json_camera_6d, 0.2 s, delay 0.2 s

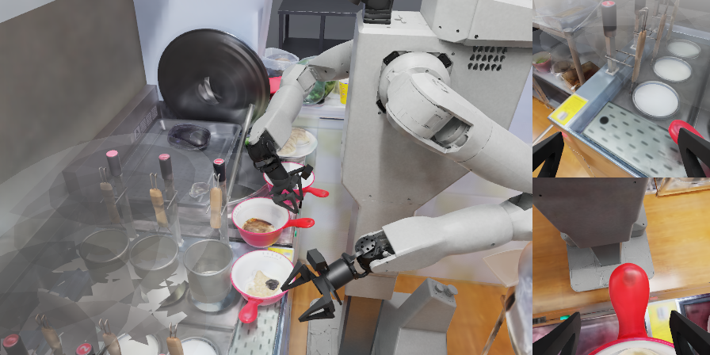R 98 82 1343, 55 78 31, -31 53 -79, 70. L 64 284 983, -85 51 -8, -39 -52 76, 89. Camera 982, 0 -83 -56
{"right": {"position": [0.098, 0.082, 1.343], "rotation": [0.779, -0.336, -0.529, -0.309, 0.528, -0.791], "gripper": 0.070}, "left": {"position": [0.064, 0.284, 0.983], "rotation": [-0.346, -0.683, -0.643, -0.387, -0.521, 0.761], "gripper": 0.089}}

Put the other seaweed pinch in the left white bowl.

{"right": {"position": [0.091, 0.063, 1.354], "rotation": [0.759, -0.295, -0.581, -0.381, 0.522, -0.763], "gripper": 0.071}, "left": {"position": [0.064, 0.285, 0.983], "rotation": [-0.347, -0.683, -0.642, -0.387, -0.520, 0.762], "gripper": 0.089}}
